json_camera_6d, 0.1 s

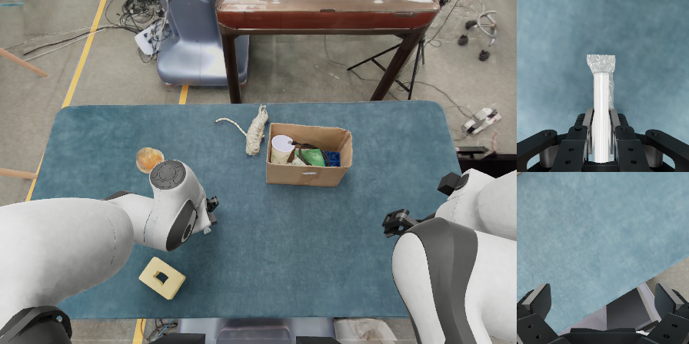R 296 142 545, 0 39 92, 84 50 -21, 85. L -173 130 852, 1 38 92, -92 37 -14, 12. Camera 863, -1 -39 -92
{"right": {"position": [0.296, 0.142, 0.545], "rotation": [0.547, -0.773, 0.322, 0.837, 0.504, -0.213], "gripper": 0.085}, "left": {"position": [-0.173, 0.130, 0.852], "rotation": [0.393, 0.847, -0.357, -0.920, 0.366, -0.143], "gripper": 0.012}}

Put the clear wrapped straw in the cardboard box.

{"right": {"position": [0.296, 0.142, 0.545], "rotation": [0.546, -0.773, 0.323, 0.838, 0.503, -0.212], "gripper": 0.085}, "left": {"position": [-0.159, 0.110, 0.816], "rotation": [0.402, 0.839, -0.365, -0.915, 0.377, -0.142], "gripper": 0.012}}
